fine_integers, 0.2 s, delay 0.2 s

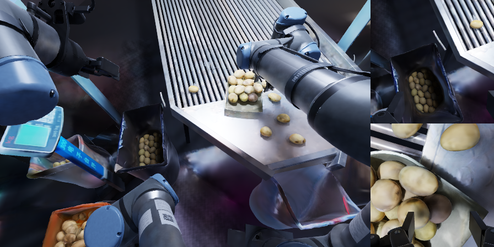R 649 -214 127, 0 0 -100, -80 -60 1, 62. L 370 306 418, 46 -2 -89, -1 -100 2, 87. Camera 67 -1 755, 47 14 -87, 16 -98 -7
64935,-21413,12689,28072,-13990,-29,6182,37024,30623,41793,30305,0,7421,8743

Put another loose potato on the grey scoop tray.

50991,-36067,10527,23682,-20587,-28,6101,37025,30623,41792,30305,-1,7420,8754
